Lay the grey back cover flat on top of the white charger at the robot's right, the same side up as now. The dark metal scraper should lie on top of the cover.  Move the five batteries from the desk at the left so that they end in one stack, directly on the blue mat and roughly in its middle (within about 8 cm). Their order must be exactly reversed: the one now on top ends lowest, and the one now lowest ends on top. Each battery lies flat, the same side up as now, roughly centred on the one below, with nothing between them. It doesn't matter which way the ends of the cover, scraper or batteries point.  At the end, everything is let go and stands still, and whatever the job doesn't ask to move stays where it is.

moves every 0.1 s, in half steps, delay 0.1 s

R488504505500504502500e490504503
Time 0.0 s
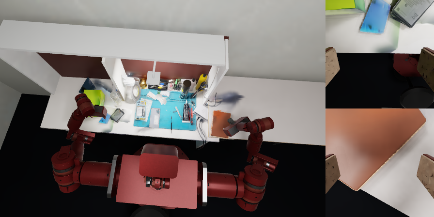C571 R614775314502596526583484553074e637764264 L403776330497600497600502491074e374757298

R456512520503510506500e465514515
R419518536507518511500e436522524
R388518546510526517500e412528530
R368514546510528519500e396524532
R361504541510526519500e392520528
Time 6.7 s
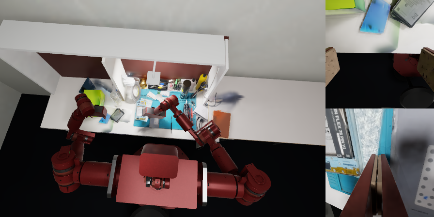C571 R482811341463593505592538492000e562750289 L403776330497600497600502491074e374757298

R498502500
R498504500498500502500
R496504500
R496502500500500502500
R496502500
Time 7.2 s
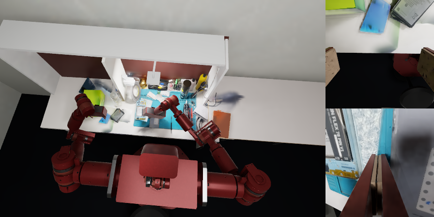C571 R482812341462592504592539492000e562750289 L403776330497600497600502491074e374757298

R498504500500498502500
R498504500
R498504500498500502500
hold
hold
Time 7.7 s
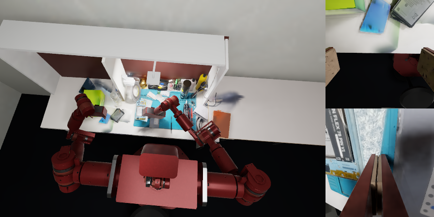C571 R481813341460591504591540492000e562751289 L403776330497600497600502491074e374757298

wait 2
R500502500
R500504500
hold
R500504500
R500504500
R500504500
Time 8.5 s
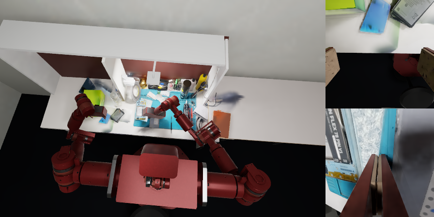C571 R481814341460591504591541492000e562751289 L403776330497600497600502491074e374757298

R498504500
R498504500
R500504500
R500500500
R500500500
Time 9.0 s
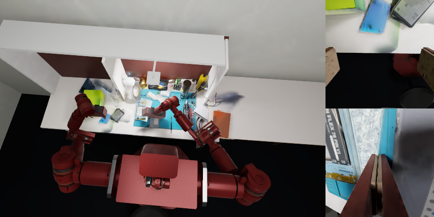C571 R481815341459591504591541492000e562751289 L403776330497600497600502491074e374757298

R502500500
R502498500
hold
hold
R506500497
R510502497
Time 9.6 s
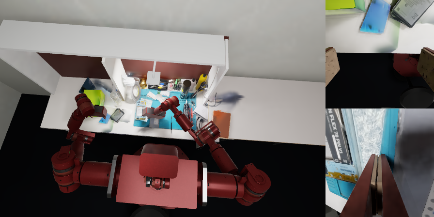C571 R481814341459591504591541493000e562751289 L403776330497600497600502491074e374757298

R516502499
R520500500
R522502500
R522502498
R520500498
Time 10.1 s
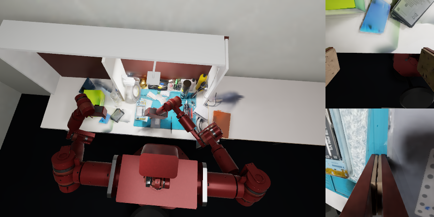C571 R485814340459591504591542493000e566754288 L403776330497600497600502491074e374757298

R520500498
R522502498
R522502498
R512494499
R502488502
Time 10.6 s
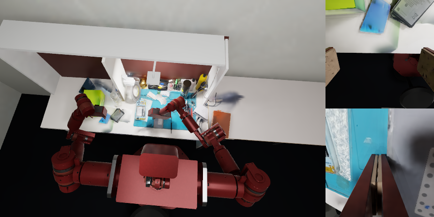C571 R490814340459591504591541493000e570756288 L403776330497600497600502491074e374757298

R508488501503500490515
R518488498506502479515
R518490498504500480522
R516494499505500484518
R514496499505500486500
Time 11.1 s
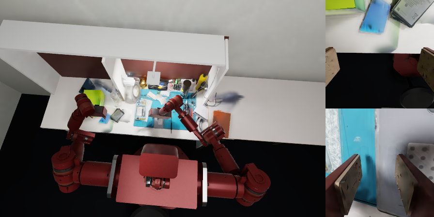C571 R494812340471596507595529492032e569754289 L403776330497600497600502491074e374757298

R510496499503500488500
R506498501501500492500
R506500501501500492520
R508500499503502490520
R508500499503502490500
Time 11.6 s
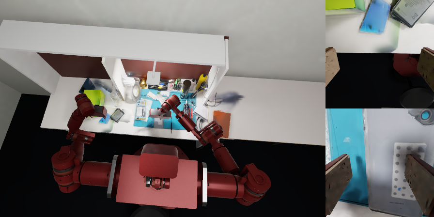C571 R497811339482598509598518492054e567752291 L403776330497600497600502491074e374757298

R510500499503500492500
R508500499501500492500
R506500499501502492500
R504500500
R504500500502500496521
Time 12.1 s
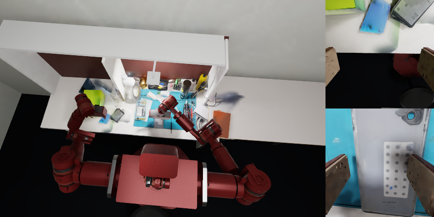C571 R499811339489599511599512492054e565750291 L403776330497600497600502491074e374757298

R506500499501500494521
R504500500501500494500
R504502500501500494500e487502491
R506502499e487502489
R504502498502502496500
